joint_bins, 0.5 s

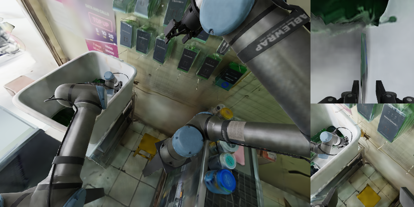R joints -72 -54 -110 -79 84 15, 370 -353 435, 48 3 -88, 2 -100 -2, 88. L joints -109 -180 -42 -28 78 295, 794 -168 -296, 28 -30 -91, 63 -66 41, 28. Camera -59 -40 663, 49 -36 -80, -37 -91 19

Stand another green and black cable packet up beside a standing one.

128 128 128 128 128 128 255 128 127 130 126 128 128 52
